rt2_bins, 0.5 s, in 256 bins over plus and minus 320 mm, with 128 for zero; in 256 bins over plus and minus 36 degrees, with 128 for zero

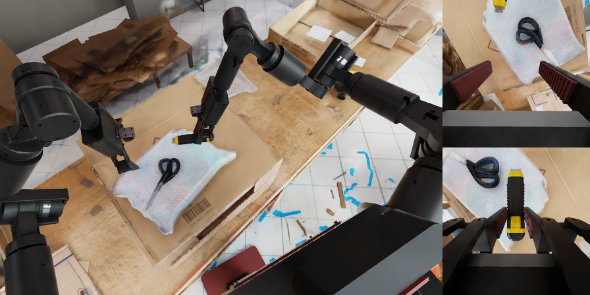R 453 6 443, 10 32 -94, 95 -33 0, 34. L 446 214 501, 15 -13 -98, -97 15 -17, 84. Camera 28 137 1110, 45 -23 -86, -46 -89 0

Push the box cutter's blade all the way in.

0 132 135 125 127 127 124 171 128 128 128 128 128 128 1
